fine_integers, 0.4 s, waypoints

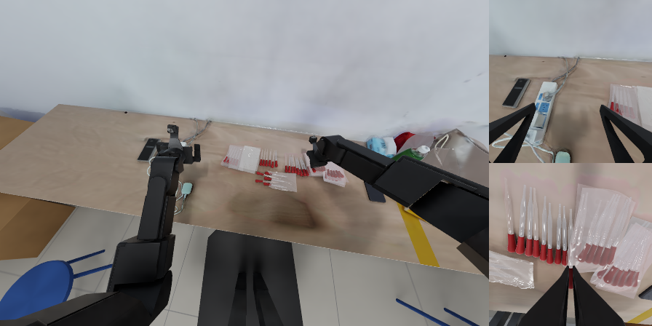R 538 -298 59, -3 -2 -100, 13 -99 2, 5. L 552 274 197, 84 9 -54, 3 -99 -13, 99. Base. Camera 219 25 643, 50 1 -87, 1 -100 -1
53825,-29776,5916,31171,1988,-481,536,55223,27416,19730,-26479,543,-14384,9890,0,0,0

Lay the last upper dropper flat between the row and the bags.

57788,-19679,6140,31169,-1608,1796,222,55230,27411,19725,-26476,515,-14397,9892,0,0,1
